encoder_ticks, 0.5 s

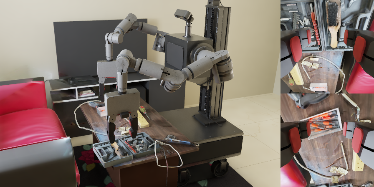R joints 17 87 136 60 130 -66 -40, 474 -245 108, -1 -1 -100, -99 17 1, 106. L joints -160 -85 128 -48 -50 104 -120, 553 318 97, -2 -18 -98, 100 -1 -2, 106. Camera 936 1683 870, -32 -88 -34, -94 34 0
2245,3041,3596,2726,3528,1296,1598,106,233,1078,3508,1498,1482,3236,678,106

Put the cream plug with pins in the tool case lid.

2245,3041,3596,2726,3528,1296,1598,106,296,813,3617,1396,1606,3315,431,106
